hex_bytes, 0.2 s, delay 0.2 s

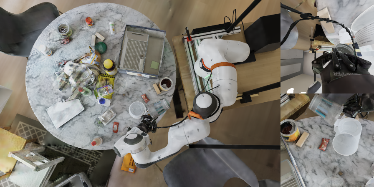R 98 1272 31, 64 56 53, -60 -6 80, 7. Camera 1356, 0 99 14, 100 0 0

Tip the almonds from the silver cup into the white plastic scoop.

800800800800800800ED5
